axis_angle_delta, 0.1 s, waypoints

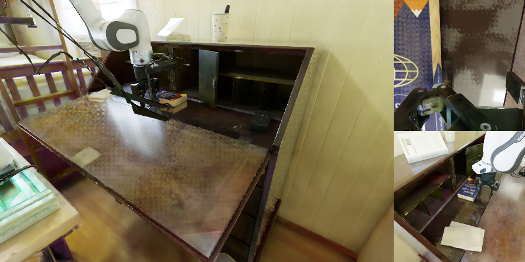R 535 -68 7, 2 -1 -100, -100 -6 -2, 67. Camera -6 -693 294, 73 50 -47, 56 -83 0

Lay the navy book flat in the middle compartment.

position: 2.3 0.4 -0.1; rotation: 0.45 0.44 -0.78 2.3
